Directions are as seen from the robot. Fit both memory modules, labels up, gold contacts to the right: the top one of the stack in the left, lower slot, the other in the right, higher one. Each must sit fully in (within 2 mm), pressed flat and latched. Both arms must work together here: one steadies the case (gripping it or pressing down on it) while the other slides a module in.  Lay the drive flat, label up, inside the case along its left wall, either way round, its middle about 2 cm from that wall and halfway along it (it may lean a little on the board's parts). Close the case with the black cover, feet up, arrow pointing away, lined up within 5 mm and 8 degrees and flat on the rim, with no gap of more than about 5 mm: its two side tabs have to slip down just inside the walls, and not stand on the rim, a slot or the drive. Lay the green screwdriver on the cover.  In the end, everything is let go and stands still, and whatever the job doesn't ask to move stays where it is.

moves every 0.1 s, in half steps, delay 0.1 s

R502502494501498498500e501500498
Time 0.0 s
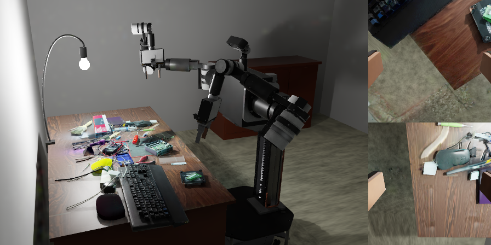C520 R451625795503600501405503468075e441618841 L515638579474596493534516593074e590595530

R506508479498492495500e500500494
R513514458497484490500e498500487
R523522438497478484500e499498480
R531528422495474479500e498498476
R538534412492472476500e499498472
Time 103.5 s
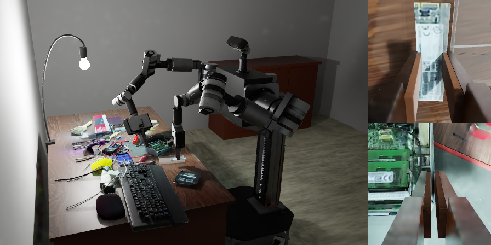C520 R449696695538582456425500434003e444612805 L491695658500600500484500599015e530583594

L485464522
L489472517
L495486509
hold
hold
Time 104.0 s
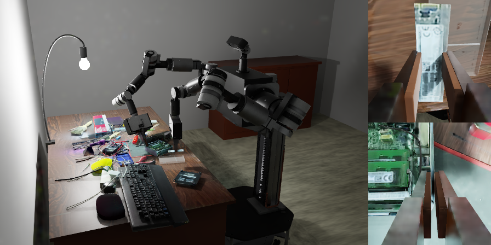C520 R449696695538582456425500434003e444612805 L488688663500600500484500599015e530581598

hold
L493502508502496501500e496504505
L477504528501484503500e487514519
L460508551502470505500e477528539
L448514573507460505500e471536551
L447516583508454503500e469544561
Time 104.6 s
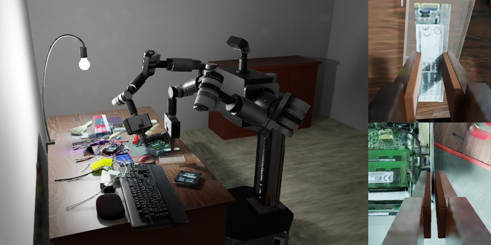C520 R449696695538582456425500434003e444612805 L481689671497600502467497594015e527585604

L452516585508454503500e473546563
L460514581509458503500e478542556
L470512564508468503500e484534543
L484508539504482499500e492522529
L495502515503494499500e496508511
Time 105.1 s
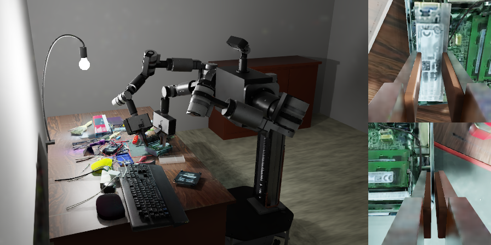C520 R449696695538582456425500434003e444613805 L470692691493599508434489574015e521595618

hold
hold
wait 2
R500500500501500498506 L502506501
L502512501
L500514500
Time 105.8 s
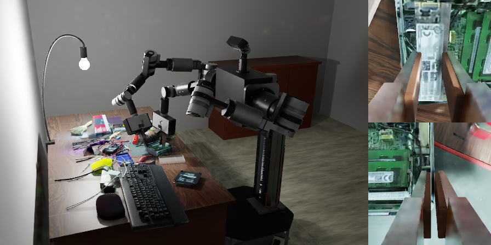C520 R449696696538582457425500434003e444613805 L470694692493599508434489574015e520596619

L502514501
L502510501
L500506500
L500506500e494518494
L500506500e495520492
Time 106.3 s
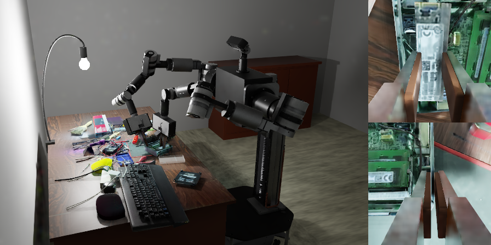C520 R449696696538582457425500434003e444613805 L470696692493599508434489574015e520598619

hold
hold
R502500501500500500514 L498500499500500500509
R502500501500500500509 L498500499500500500509
L500500500
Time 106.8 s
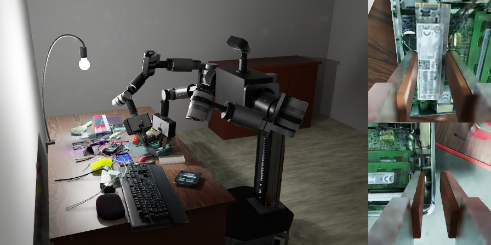C520 R449697696538582457425500434014e444613805 L470697692493599508433489574023e519600618

hold
L501490498
L501480498
L500482500
R499482502 L501476498e500500489
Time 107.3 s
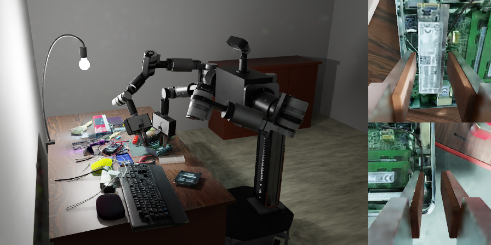C520 R449696696538582457425500434013e444612806 L470694692493599508434489574023e520598617

R499464502 L503466492e501496485
R499460504 L503468492
R498460510 L502472494
R499478508 L501486496
R499496502
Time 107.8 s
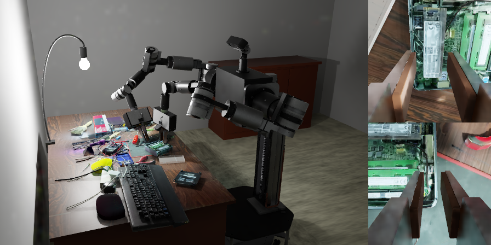C520 R449688697538582457425500434013e444608807 L471687690493599508433489574023e520596614

hold
hold
L500500489e500498494
L502498460498502499500e503500467
L509498422496506499500e506504432
L517502389497510497500e513510400
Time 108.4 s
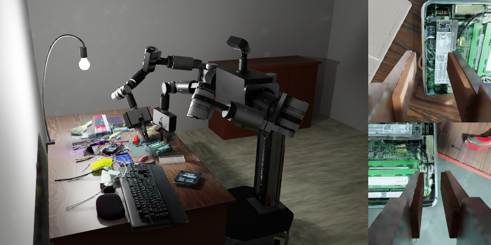C520 R449688697538582457425500434013e444607807 L472686681494600507435491576023e522597604

L526504365498512495500e525514377
L538506348498514495500e538520361
L552510338495516496500e553526353
L566514337497516497500e568532352
L576516344497516497500e582536357
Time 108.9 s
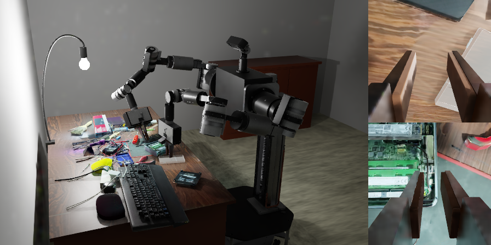C520 R449688697538582457425500434013e444607807 L482688643498600504446496584023e532602574

L582518357496514499500e589540373
L584520375498514499500e594540387
L579518393498512499500e591536407
L569514415498510499500e581530429
L553512441498508499500e562522452
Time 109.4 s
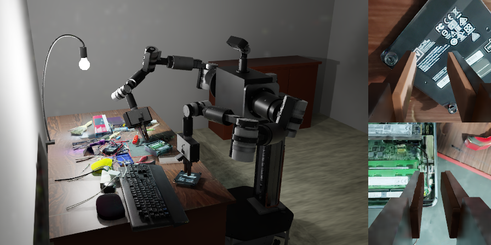C520 R449688697538582457425500434013e444607807 L506693606500600500460500592023e555611542

L532506469e535514474
L512502490e514506490
hold
hold
hold
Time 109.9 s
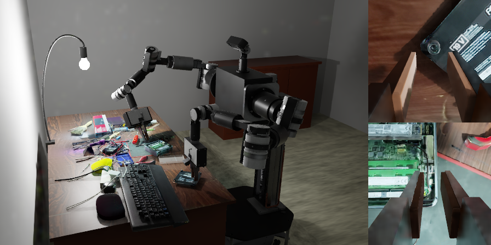C520 R449688697538582457425500434013e444606809 L510694602500600500461500592023e562614537

hold
R498502512501496504500e500494506
R494510547503484516500e499480525
R487518589507468528500e500464547
R481522627508456537500e504452565
R479522656511448540500e510442584
R480518673515442542500e516440591
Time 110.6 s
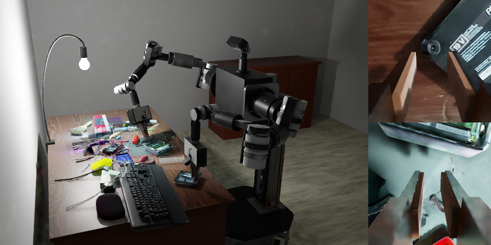C520 R445693725525593474454488412013e446597822 L510694602500600500461500592023e562614537

R482514679515438540500e523442596
R488508674516438533500e528446593
R494504657516442527500e530454587
R499502632515450523500e528466574
R503500597512464515500e524476556
